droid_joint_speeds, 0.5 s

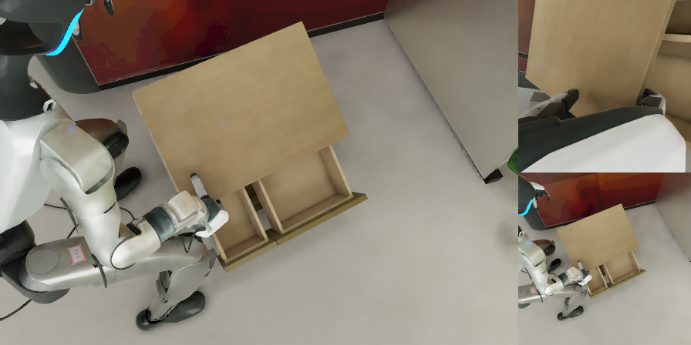R joints -13 -29 -19 -3 31 61 -4, 195 -136 342, 60 75 -29, 9 -43 -90, 88, tips -14 91 181, -10 189 173, -18 119 111, -38 113 100, -60 114 95. L joints -33 62 -9 -4 16 20 -29, 309 278 545, -14 -22 -97, 97 17 -18, 99, tips -3 71 183, -7 188 180, 3 113 110, 24 115 104, 44 119 101. Camera -76 -529 1346, 34 28 -90, 61 -79 -1

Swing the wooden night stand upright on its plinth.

[0.03, 0.03, 0.00, -0.09, 0.01, 0.00, -0.03, 0.22, 0.000, 0.000, 0.000, 0.000, 0.000, 0.000, 0.000, 0.000, 0.000, 0.000, 0.000, 0.000, 0.000, 0.000, 0.000, 0.00, 0.00, 0.00, 0.00, 0.00, 0.00, 0.00, 0.00, 0.000, 0.000, 0.000, 0.000, 0.000, 0.000, 0.000, 0.000, 0.000, 0.000, 0.000, 0.000, 0.000, 0.000, 0.000]
